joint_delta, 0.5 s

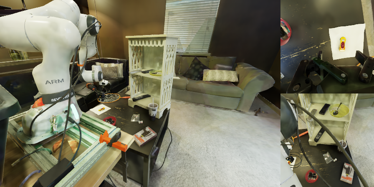R joints 31 62 3 -103 -6 165 55, 476 344 157, -1 3 -100, 26 96 3, 85. Camera -204 -507 674, 79 45 -41, 49 -87 0

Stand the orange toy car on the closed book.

R530595488639504450530500
